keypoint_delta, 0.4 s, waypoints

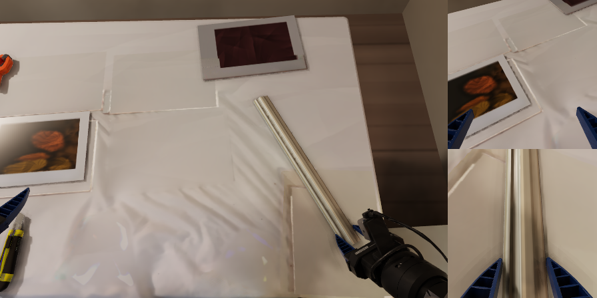R 261 829 142, -29 76 58, 89 0 45, 44. L -432 609 198, 32 57 76, 93 -1 -37, 102. Camera 841, -3 92 40, 100 3 0

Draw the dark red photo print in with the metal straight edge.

R503497500542497526464497485
